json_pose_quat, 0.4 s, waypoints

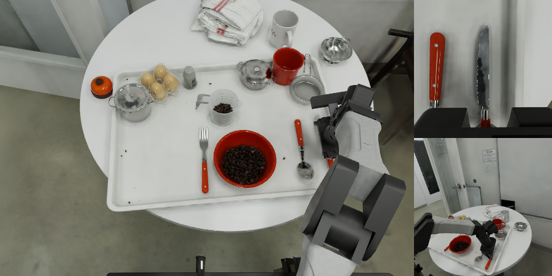R 482 -265 29, 29 -13 -95, 8 -98 16, 11. Camera 154 71 803, 45 0 -89, -1 -100 0
{"arm": {"position": [0.482, -0.265, 0.029], "rotation": [0.074, 0.986, 0.052, 0.141], "gripper": 0.011}}

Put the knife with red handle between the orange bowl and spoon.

{"arm": {"position": [0.474, -0.169, 0.081], "rotation": [-0.105, 0.979, 0.019, 0.176], "gripper": 0.000}}
